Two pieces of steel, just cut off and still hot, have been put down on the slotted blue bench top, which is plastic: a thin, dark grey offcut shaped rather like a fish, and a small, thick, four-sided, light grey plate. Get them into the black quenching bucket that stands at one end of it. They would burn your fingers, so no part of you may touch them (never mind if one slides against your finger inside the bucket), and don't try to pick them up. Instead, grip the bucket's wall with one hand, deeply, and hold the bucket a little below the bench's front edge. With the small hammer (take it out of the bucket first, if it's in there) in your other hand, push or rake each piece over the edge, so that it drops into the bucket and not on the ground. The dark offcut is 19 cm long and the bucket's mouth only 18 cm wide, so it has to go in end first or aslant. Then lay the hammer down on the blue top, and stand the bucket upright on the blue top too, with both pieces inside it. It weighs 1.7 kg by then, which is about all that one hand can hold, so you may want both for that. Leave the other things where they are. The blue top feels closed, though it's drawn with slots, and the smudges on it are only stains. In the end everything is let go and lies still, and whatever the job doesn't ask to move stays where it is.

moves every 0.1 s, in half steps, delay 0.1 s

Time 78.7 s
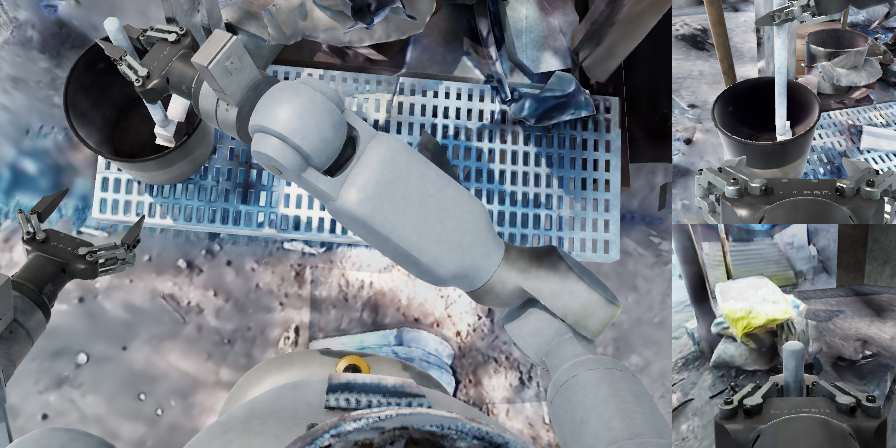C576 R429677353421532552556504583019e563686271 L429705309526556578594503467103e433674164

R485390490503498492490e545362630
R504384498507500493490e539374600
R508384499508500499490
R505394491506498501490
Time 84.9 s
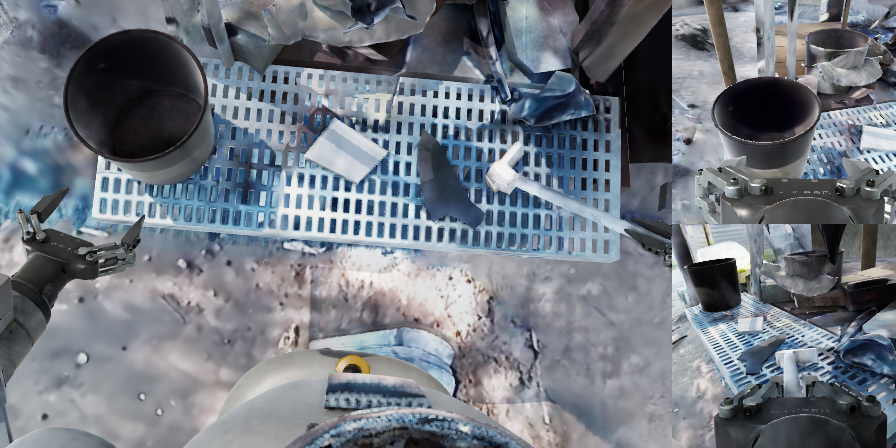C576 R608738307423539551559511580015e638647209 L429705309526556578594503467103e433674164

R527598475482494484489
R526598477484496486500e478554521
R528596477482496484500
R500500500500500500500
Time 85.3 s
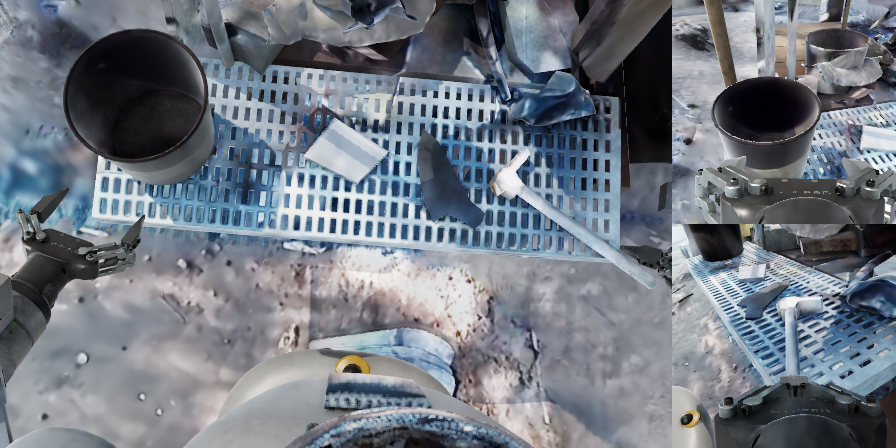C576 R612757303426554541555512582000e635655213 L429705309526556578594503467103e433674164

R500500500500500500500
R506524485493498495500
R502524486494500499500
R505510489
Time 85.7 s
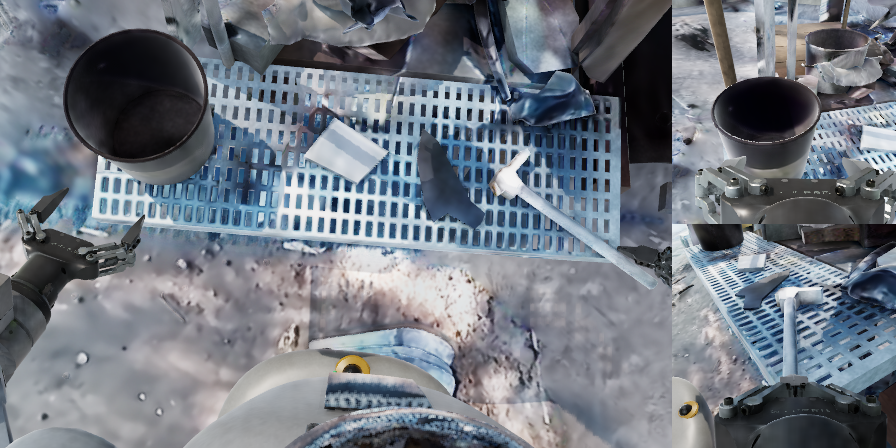C576 R612758304427555541555511583000e634657214 L429705309526556578594503467103e433674164

R503510488
R501510488
R501510488
R501506490
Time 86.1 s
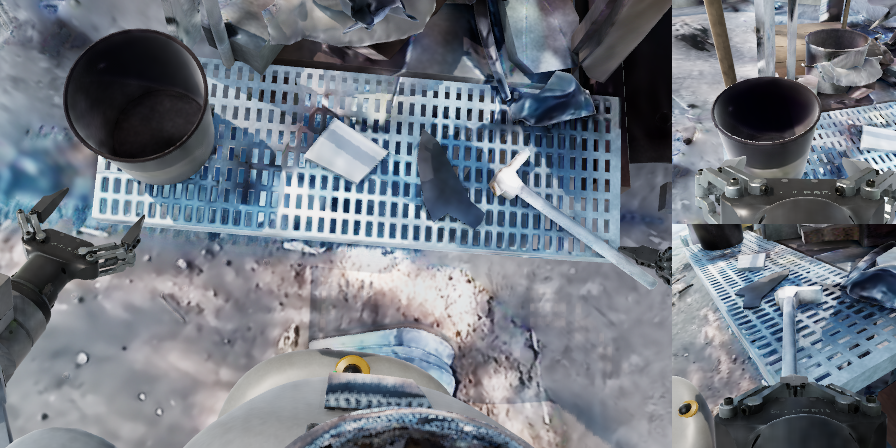C576 R612758304427555541555511583000e634658214 L429705309526556578594503467103e433674164

R501504494
R502502496
hold
hold
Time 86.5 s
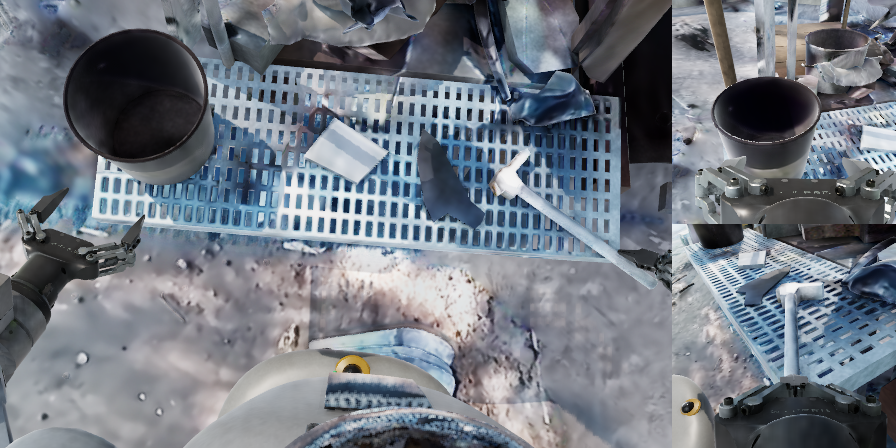C576 R613759303427555540555512583000e634657214 L429705309526556578594503467103e431674164

hold
R483496510500502498514 L495500507494496499500
R466492522500502496508 L487498513488490499500
R438482535501498492518 L479488529482484498488e290376515
R421478547503498490512 L477492531473480497488e220306549
R403470553503498492524 L469512528459472496482e220290610
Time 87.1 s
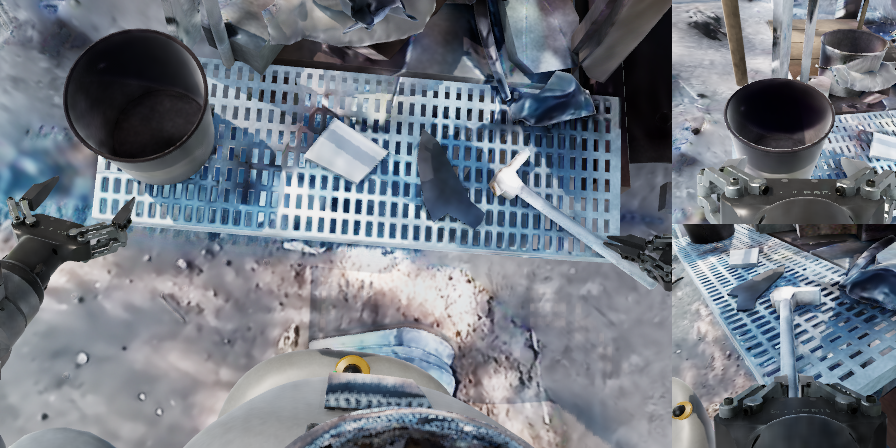C576 R606758309431559542557509581014e635654213 L426702314521560577597499475098e414666168

R397470554503500490517 L463516532449466496488e257304666
R409470550505498489522 L462520538445462496483e299336702
R417470548505498493514e492516501 L460522543441460497488e342368721
R441478535504500496513e490520501 L461524545439458497483e379388731
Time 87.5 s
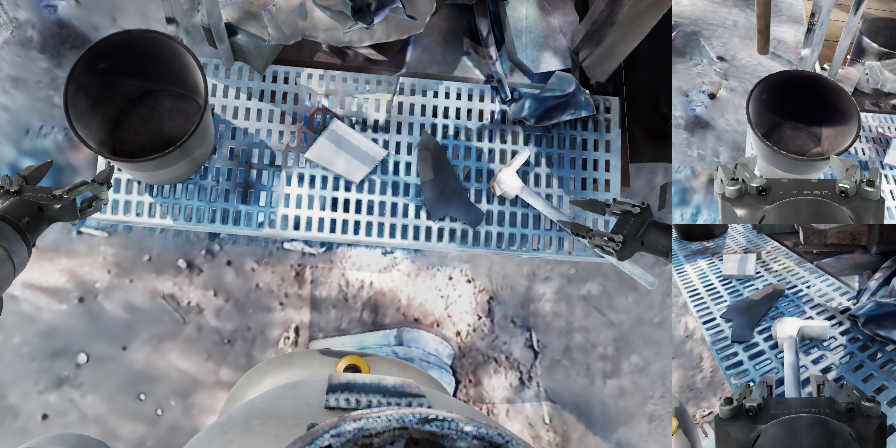C576 R589754319437564543559504581040e636652213 L420701320512573567599491492078e380641186

R455482525502500498507 L461522547439458497488e413398731
R481492512 L461520549441458497483e444406722
R489492509 L462518553445460498488e472414702
R498496504 L466516552456464499484e495430670
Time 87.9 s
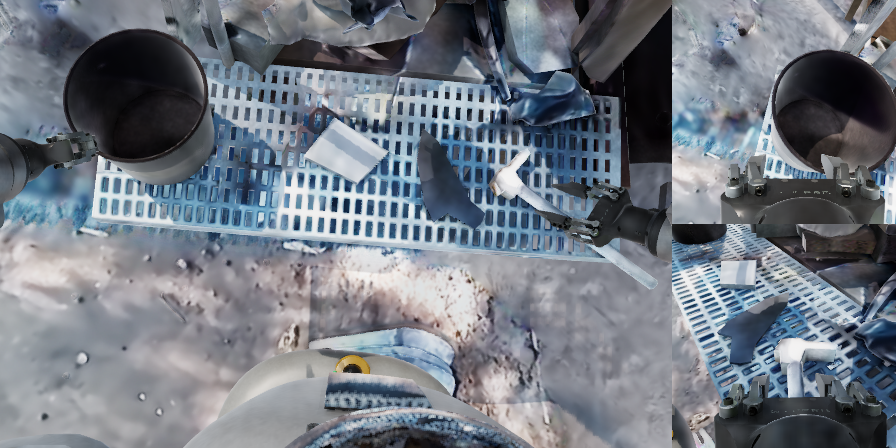C576 R582751323438565543559502581049e635654213 L415705328503592539597488520059e366625220

R498496504 L467516550468470500489
R498496504 L475520527476478499489
R498496504 L479510525486484500494
R498498504 L486508516490490499495e508476535
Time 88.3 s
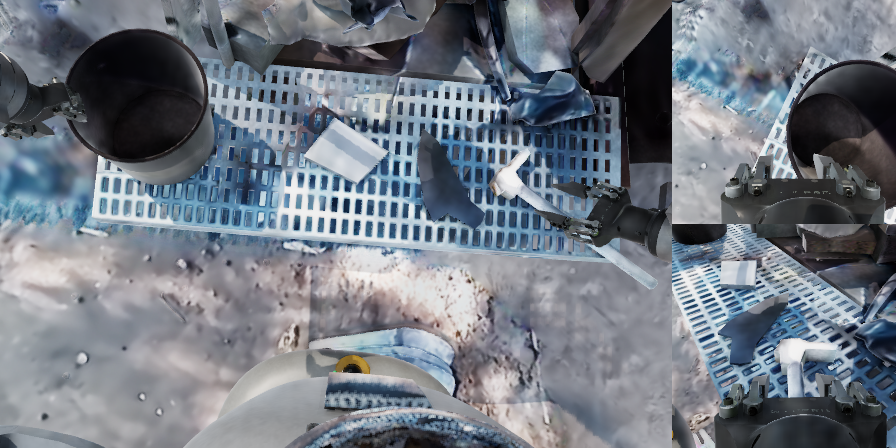C576 R582751323438565543559502581049e635654213 L411708336499598518592493539044e367616245

R500498504 L489506511492492501500e507476529
L493498509
L496498504
hold
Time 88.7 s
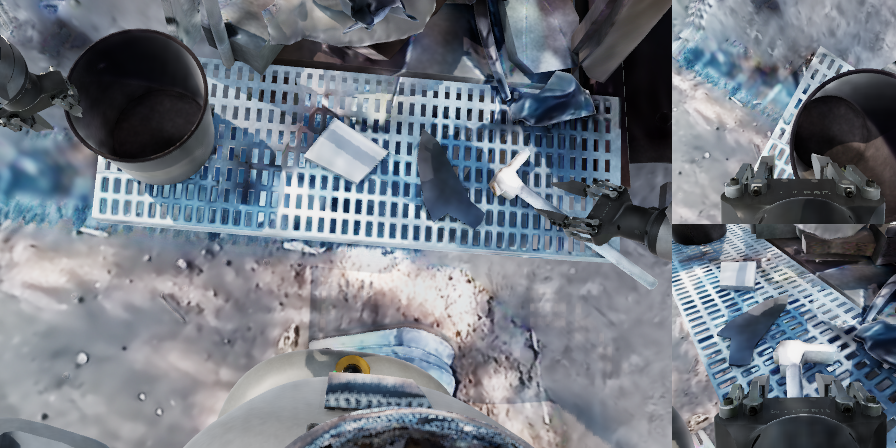C576 R582751323438565543559502581049e635655213 L410709337499599513590495544040e368613251

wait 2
R496514504502498500500 L498520504
R493528507 L499542506
R489538505 L498566504500500500494
R491540505500498500500 L499576506500500500494
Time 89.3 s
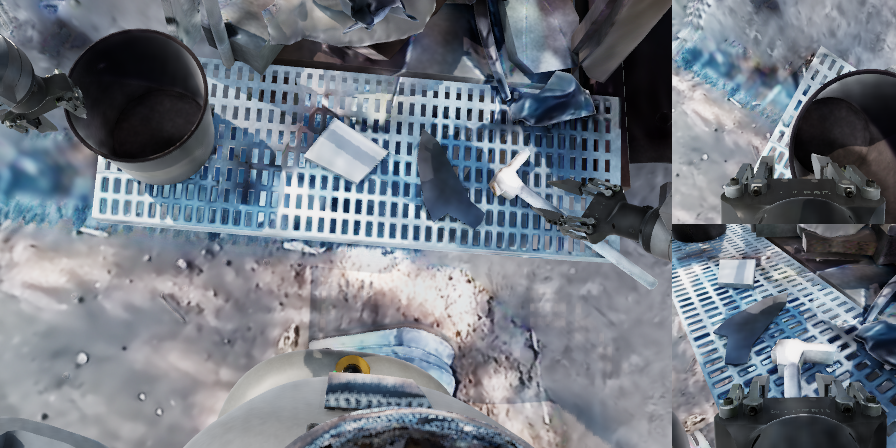C576 R581754325438565544558501582049e634658214 L410714339499599514590495544040e369612253

R491536505502498502495 L499578506498500500492
R494534505502498500495 L497576506498500500495
R496530502 L494560505498500500495
R496524502 L494546501
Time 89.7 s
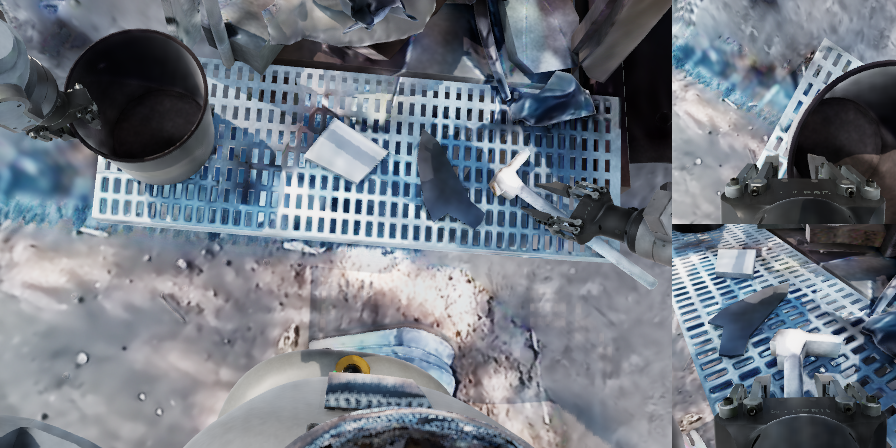C576 R579761326437564544557500582045e631663216 L410729341499599514590495544031e371613259

R500514498500500500460 L496522502500500500468
R500506496498500500460 L498508498500500500470
R500502496498500500467 L500502500500500500481
R500502496500500500480 L500502498500500500493
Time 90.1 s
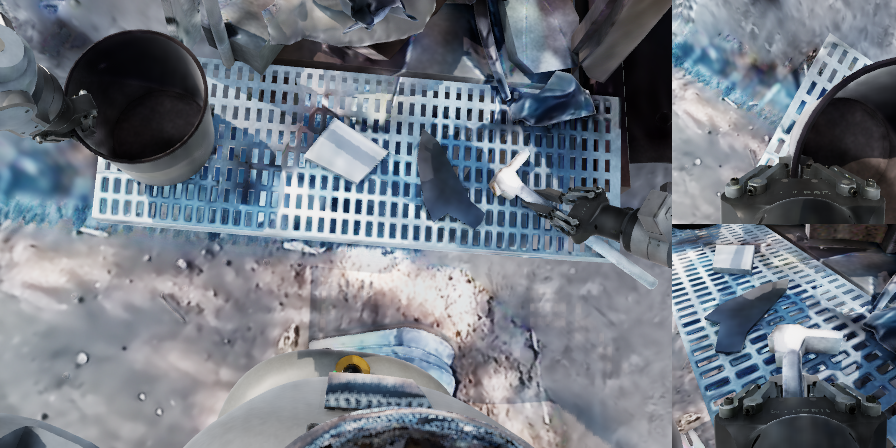C576 R579763326437564544557500582020e630665217 L410733341499599514590495544007e372614262

R500502496500500500480 L500502498500500500493
R500502496500500500480 L500502498500500500493
R500502498
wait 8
R502486498 L498482486
R502470498 L499464472
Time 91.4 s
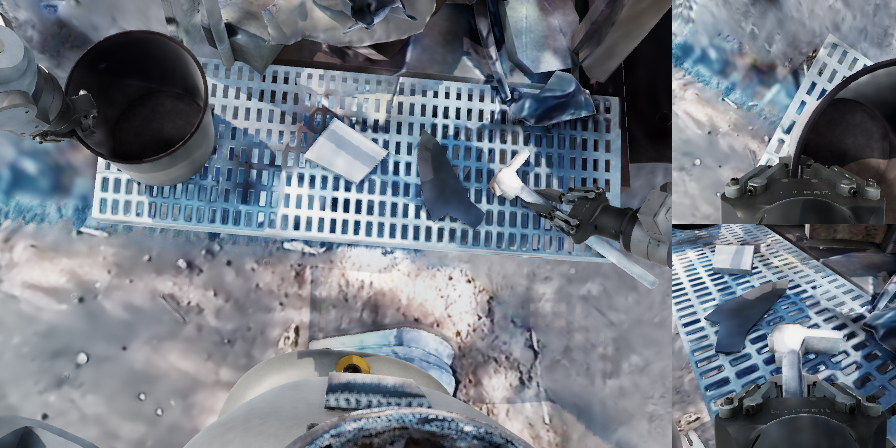C576 R579763326437564544557500582020e630664217 L410733340499599514590495544007e371614260

R494454505 L507460457
R486440520504498502490 L521464453504502496493
R477444529506496499490 L524478427504504498493
R473452531506494499490 L526488407
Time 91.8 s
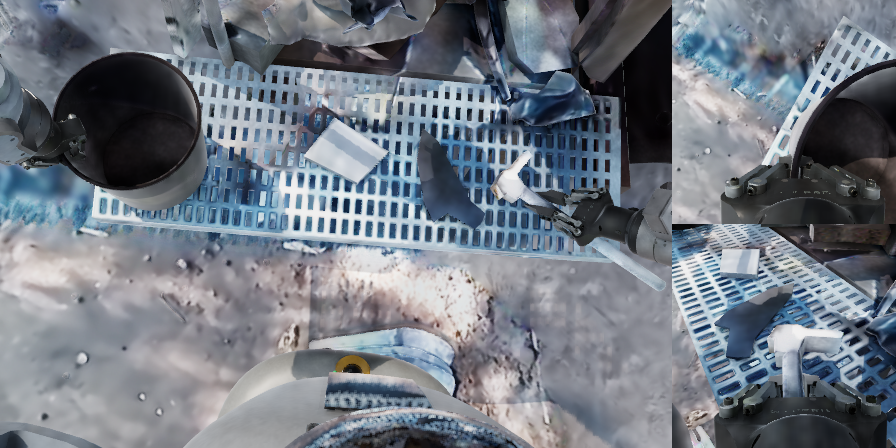C576 R578758324438566542556501583020e632661216 L408729328498599512590497544007e368615248

R462458538508492499490 L531494384
R454466541508492497490 L533492380504504496493
R442470543508490495490 L531492380504504496493
R439472547508488495490 L533494378
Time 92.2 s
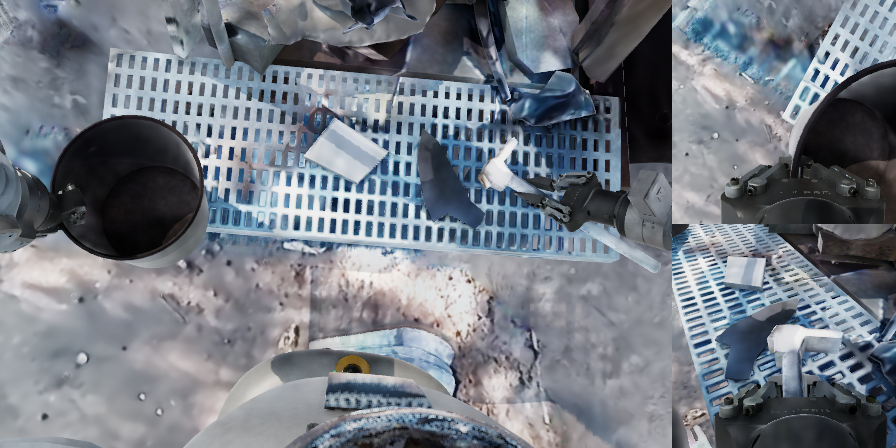C576 R572754329438568539551498586020e631662219 L411729304498599513590496544007e365621224

R435472552508488495490e476536537 L535504385
R433472552508488495490e472536541 L539514395500504498493
R431470552508488497490 L549540418500508496493
R432470554508486495490 L558564439502508496493
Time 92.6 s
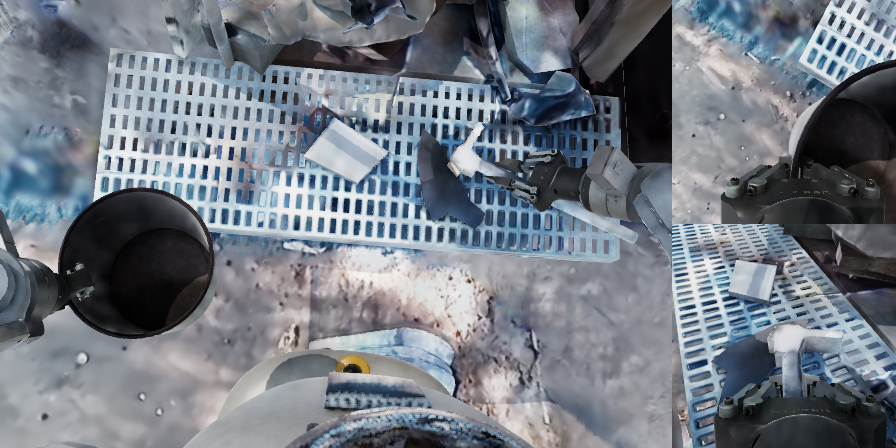C576 R560753336438570535543493590020e627668227 L415733281498599513591497542007e368623205

R433474552508486495490 L561584467500508498493
R436472553508488495490 L563596489500508498493
R437474551506488495490 L559604507502510500493
R433474552508488495490 L553612508500510500493
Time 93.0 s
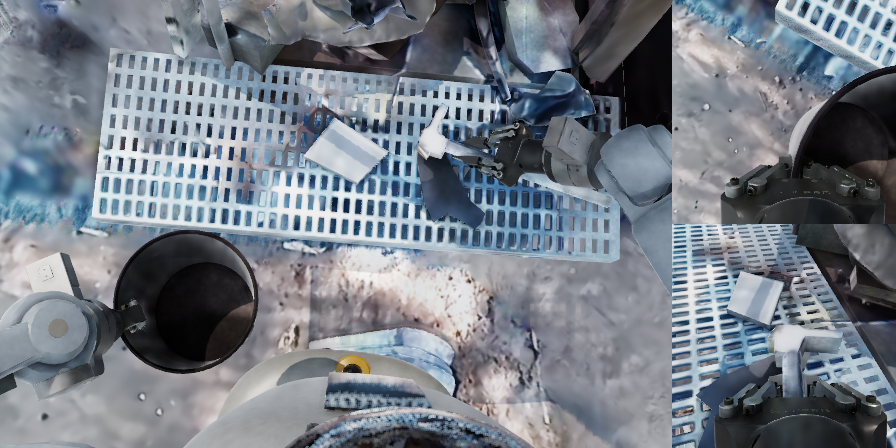C576 R547751343439573531533489594020e621672237 L428751274500599514592494538007e367621230

R437476551508488495490 L553620508498514502493e600550769
R437476549506488495490 L555622502498514502493
R443476547506490495490e459514551 L557614504500508500493
R447476544506492495490e461514547 L558608512502508500493
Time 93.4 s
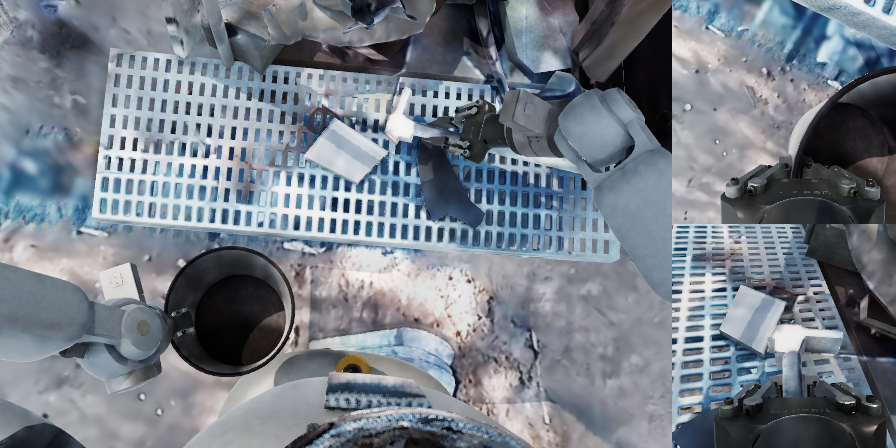C576 R534750350440576527524485596020e615675248 L439775274500599513595496531007e383629279

R456480539506494497490 L553588520e591574572
R462484536506494497490 L549568527502500500493e599548573
R471496527504494500490 L554536550502492500493
R473502525504496500490 L557516562502486500493
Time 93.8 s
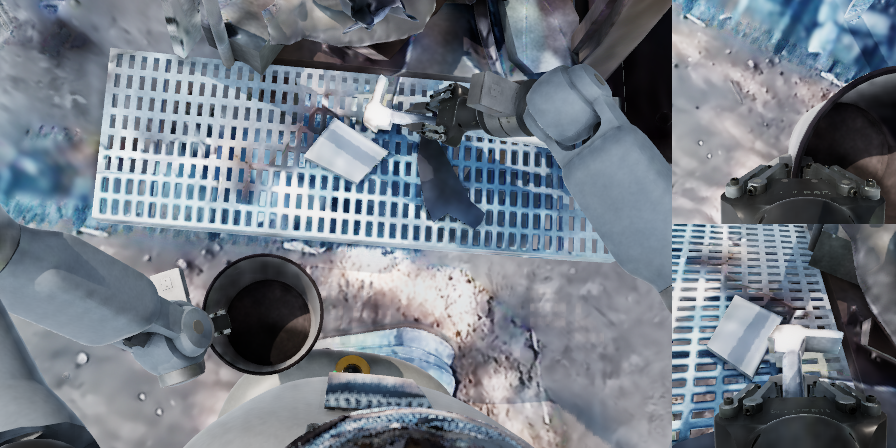C576 R526750355442577525518483597020e609677255 L449791276500599512595496530007e400644293

R486510522 L553502562504488498493
R490510517 L546496551504490498493
R496500515 L523496530502494498493
R495490513 L514496517
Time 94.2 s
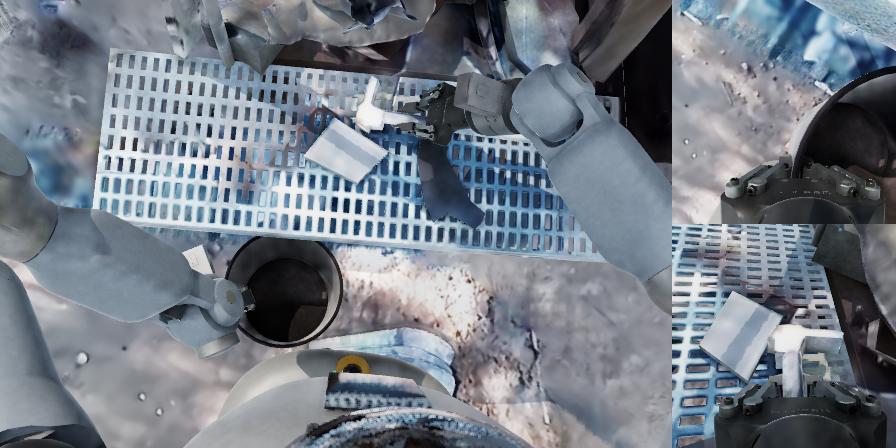C576 R524754357442578524517482597020e606678257 L457793285499599513592496538007e407646297

R493486511 L507496509
R493486511 L507496509
R495486511 L509496509
R497488508 L509496509
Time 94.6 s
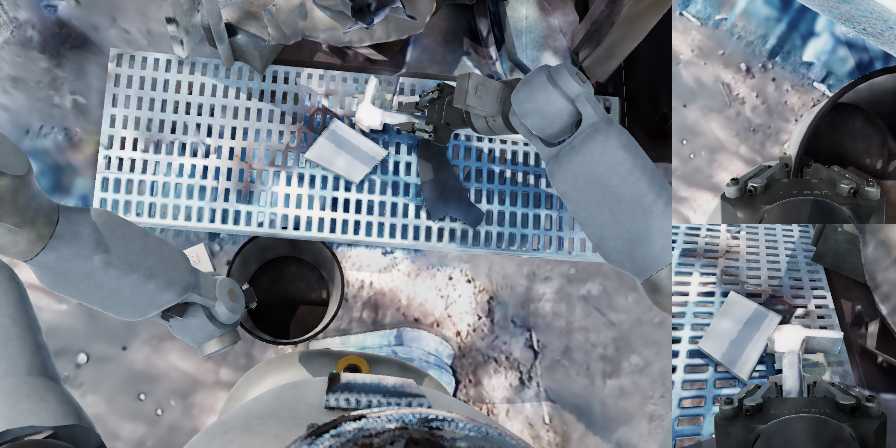C576 R524754357442578525517482597020e605678257 L457793286499599513592496538007e407646297

R497492506 L507496507
R496496502 L504498504
hold
hold
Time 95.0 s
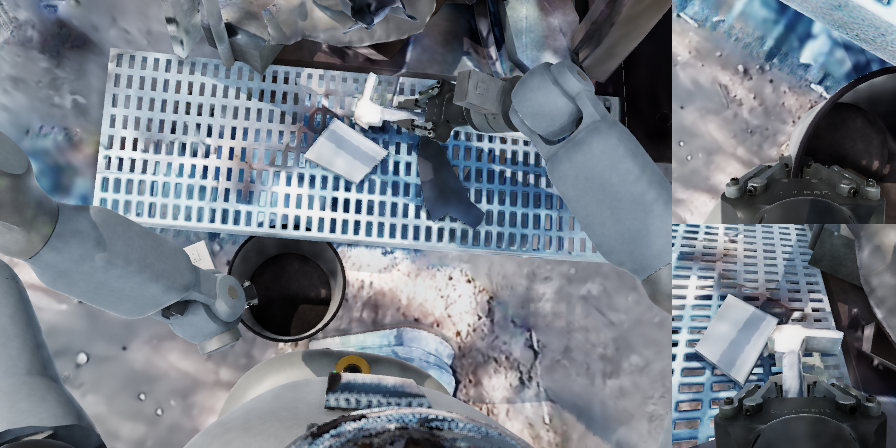C576 R524753358442577525517481597020e605678258 L458792287500599513592495538007e407646297

hold
R502504498500506500490
R502508496500512500490
R503518488498518500490
R502522484496520500490
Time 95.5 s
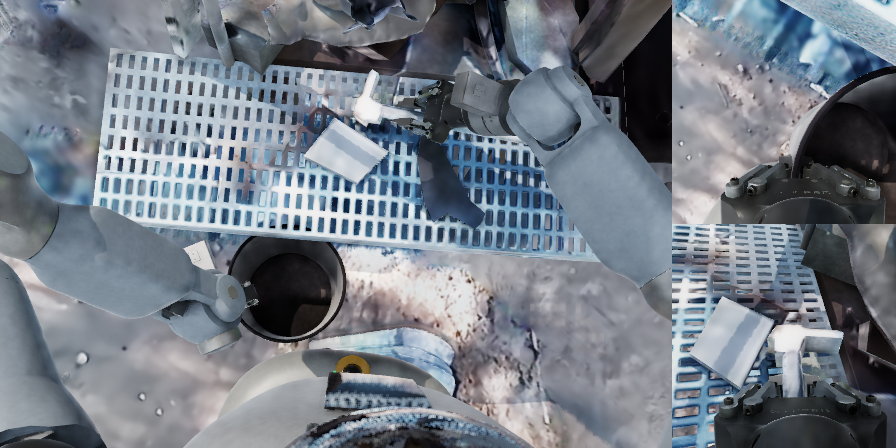C576 R523754359443577529523481595020e605679256 L458792287500599513592495538007e407646297

R496516478498512500490
R491510477
R485506470500496500490
R482506464500492500490
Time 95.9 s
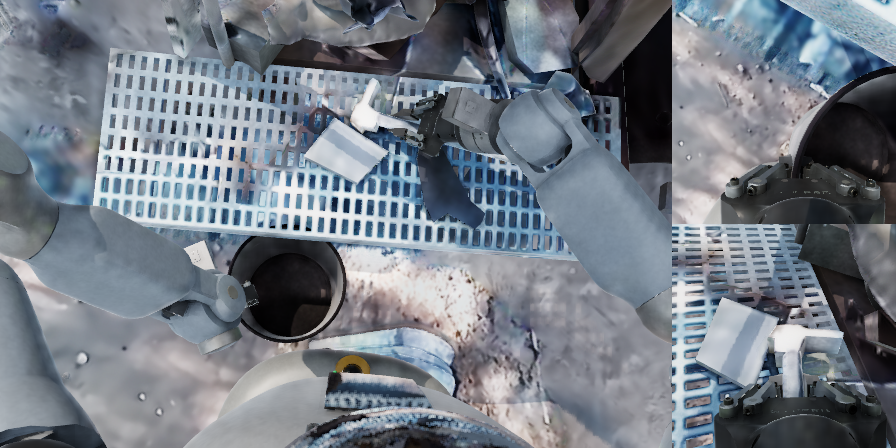C576 R522756355445577533530481594020e605682251 L458792287500599513592495538007e407646297

R475506455498486500490
R468508449498480498490
R468510449498480498490
R471508453498480498490
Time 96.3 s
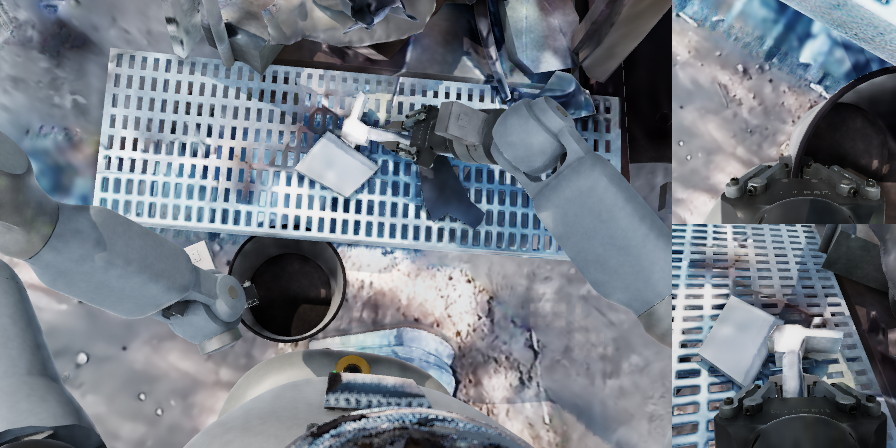C576 R518755349442577528521481596020e606682250 L458792287500599513592495538007e407646297

R473506455498480498490
R473506453500480498490
R473508453500482498490e497506492
R473508453498484500490e495508492
